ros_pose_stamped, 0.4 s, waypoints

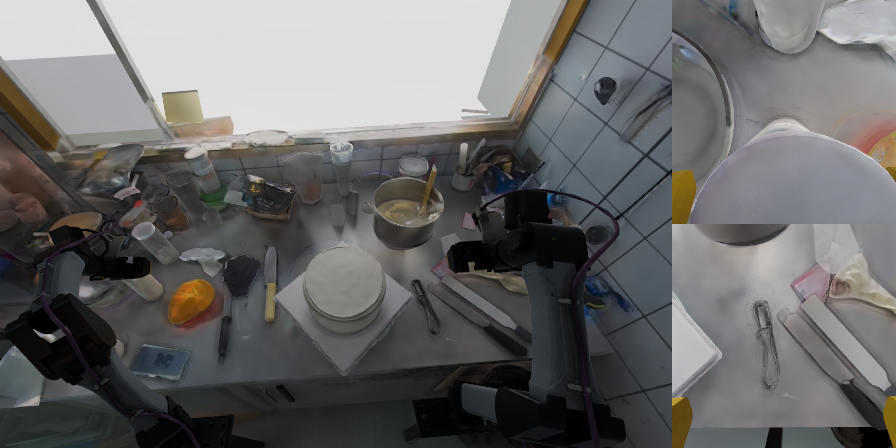R 267 -386 314, 47 1 -88, -1 -100 -1, 93. L 421 574 148, 44 -1 -90, 0 -100 1, 92. Camera -75 -54 880, 65 -2 -76, -7 -100 -3
right_pose: {position: {x: 0.2675, y: -0.3864, z: 0.3143}, orientation: {x: -0.971, y: 0.007, z: -0.241, w: 0.004}}
right_gripper: {position: 0.0930}
left_pose: {position: {x: 0.4212, y: 0.5736, z: 0.1475}, orientation: {x: 0.974, y: 0.000, z: 0.228, w: 0.005}}
left_gripper: {position: 0.0920}

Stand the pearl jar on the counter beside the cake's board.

right_pose: {position: {x: 0.2675, y: -0.3864, z: 0.3145}, orientation: {x: -0.970, y: 0.007, z: -0.241, w: 0.004}}
left_gripper: {position: 0.0331}
